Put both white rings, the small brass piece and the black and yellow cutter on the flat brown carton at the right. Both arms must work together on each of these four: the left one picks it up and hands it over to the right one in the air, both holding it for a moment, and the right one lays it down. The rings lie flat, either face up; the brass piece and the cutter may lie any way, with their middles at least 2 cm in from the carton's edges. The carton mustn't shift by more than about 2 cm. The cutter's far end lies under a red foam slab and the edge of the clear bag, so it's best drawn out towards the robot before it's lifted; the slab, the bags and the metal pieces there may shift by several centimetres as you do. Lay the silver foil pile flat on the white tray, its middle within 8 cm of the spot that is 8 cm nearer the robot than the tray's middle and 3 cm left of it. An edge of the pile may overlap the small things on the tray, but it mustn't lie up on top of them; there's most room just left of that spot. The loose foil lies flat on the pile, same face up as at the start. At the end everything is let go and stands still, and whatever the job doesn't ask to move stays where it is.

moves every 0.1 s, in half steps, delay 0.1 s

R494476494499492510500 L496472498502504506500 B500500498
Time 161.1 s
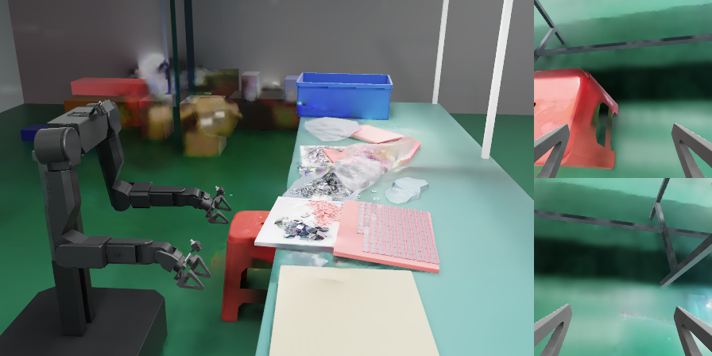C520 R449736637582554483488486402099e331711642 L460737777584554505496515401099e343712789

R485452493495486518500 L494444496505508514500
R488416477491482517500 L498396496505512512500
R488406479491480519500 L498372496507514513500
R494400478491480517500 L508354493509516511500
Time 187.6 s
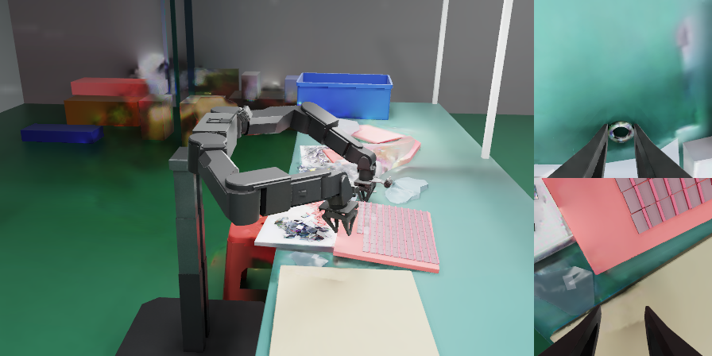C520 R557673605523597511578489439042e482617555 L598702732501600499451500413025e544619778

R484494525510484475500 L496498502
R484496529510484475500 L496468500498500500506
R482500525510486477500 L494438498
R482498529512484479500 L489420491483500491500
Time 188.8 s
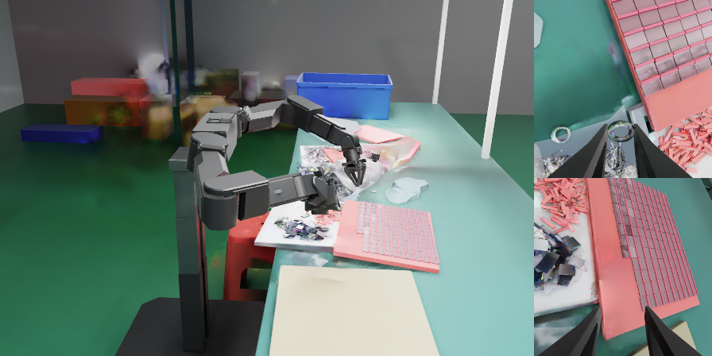C520 R553665627555565553583459464042e470618552 L589681725520590462447477418025e530615799

R483494543515478487500 L450452476467508491500
R484494547515476487500 L448450476467508491500
R484496551517476487500 L446452476465508493500
R486496557517476487500 L440454473465512495500e457524540
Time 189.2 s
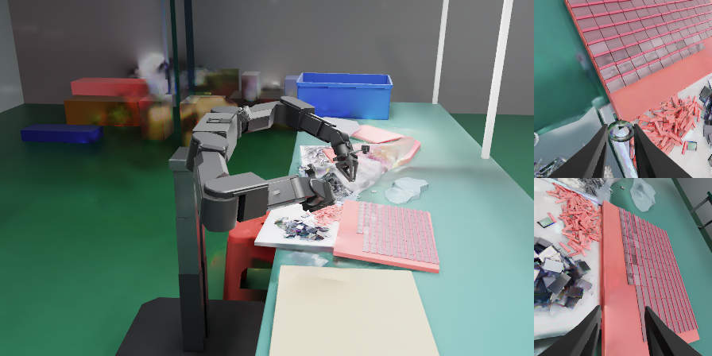C520 R550661637552549570583451473042e471620552 L580673720524576439441462429025e522618808

R483496562517474487500 L438458473468512497500e461526535
R483492562515474485500e529532506 L435460469466512499500
R485492559515474487500e531534508 L433458469468514499500
R487490561519472486500 L435456471468514499500
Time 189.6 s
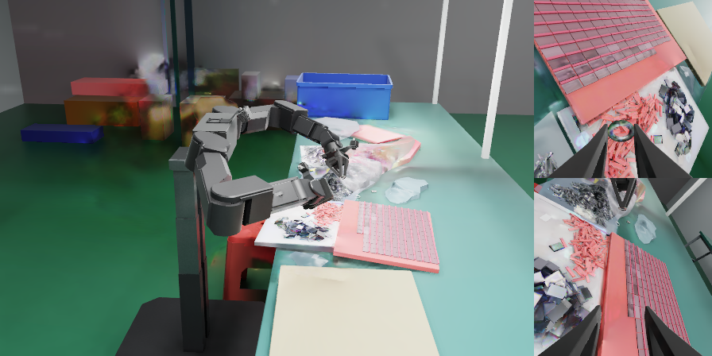C520 R548659646545537581581445480042e475623552 L570668714520561423436449443025e517622813

R491488561517474485500 L434458471468514499500
R495488559517476487500 L435460471470514500500
R499486558517476487500 L433460469470516500500
R505482560517478485500 L441456465468516499500e490530505
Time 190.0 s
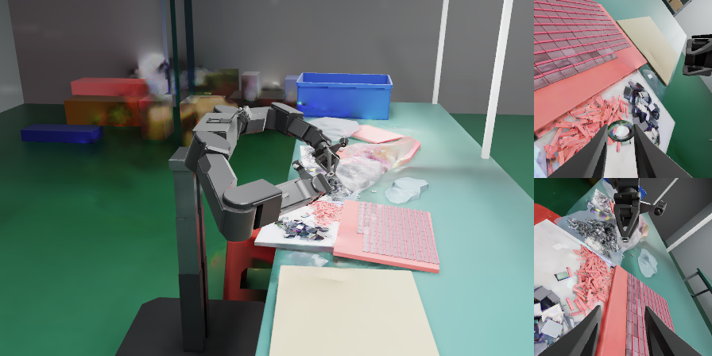C520 R545655658531522592577438488042e482628555 L559662707512543410431439462025e514626815

R507478560517478487500 L447456460468514501500e498536500
R507476562517476487500 L460454449468514501500
R511476559515478487500 L465448437470516498500
R511484539509488491500 L478460454480512498500
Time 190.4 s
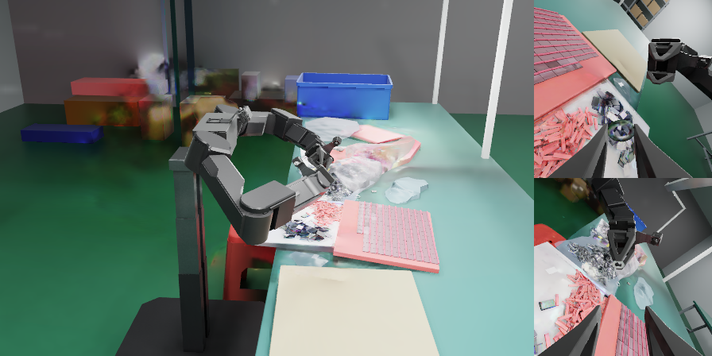C520 R545648671515506599571430494042e493633560 L550655697503520402428432484025e515633813

R510490523506492494500e525522516 L485468465484510499500
R507492515506494494500e515520511 L493468468484506499500
R510494519508496497500 L497466464484506499500
R504502520504494500500 L498472470488506499500
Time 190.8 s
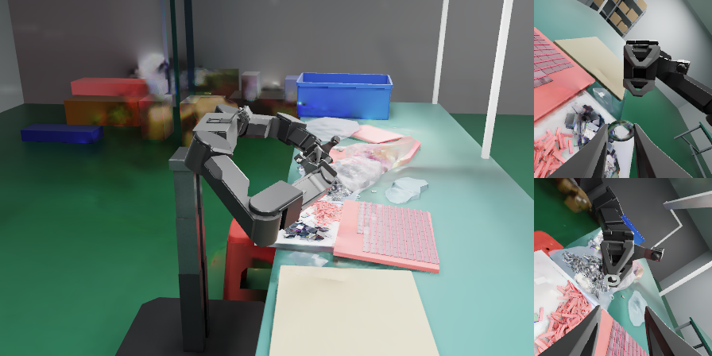C520 R545645675510502599568427494042e498635562 L546650689496509400427432497025e520637809

R503504514504496500500 L506476479492502501500e511522485
R507506508 L507478485492500501500e507522487
R504506504 L505478488490502501500
R504508504 L505482490494502498500
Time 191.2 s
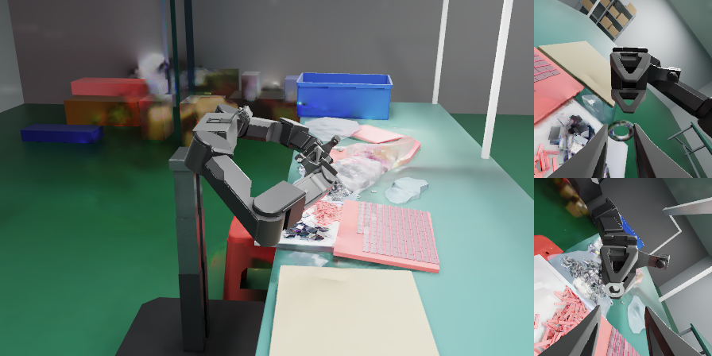C520 R546645676508500600568427494042e500636564 L546648686494504400428431502025e523640806

R502508504 L509482489494500498500
R502508504 L505482490
R502506502 L505484492496500498500
L506486498
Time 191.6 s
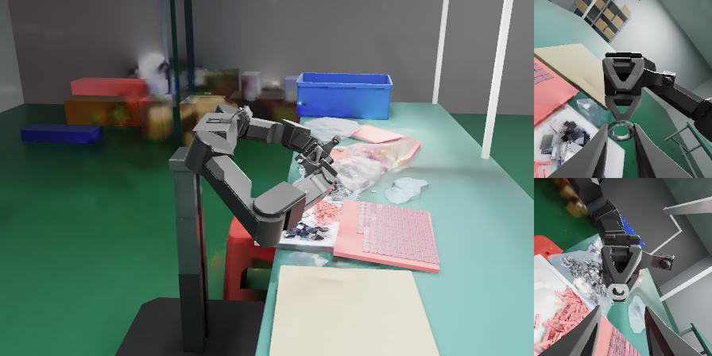C520 R546646676508500600568427494042e500637564 L546647683492501400428431505025e524642804

L506488502e500506498
L506490504e498506500
L506490502
L504488502
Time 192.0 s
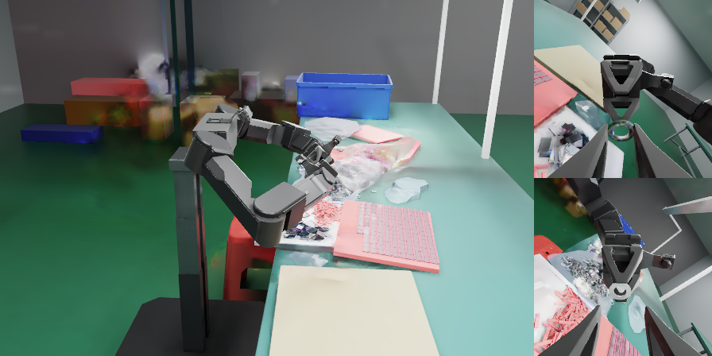C520 R546646676508500600568427494042e500637564 L546646683493500400428431506025e525643803

L504490502
L504492502
L502494502
L502496502
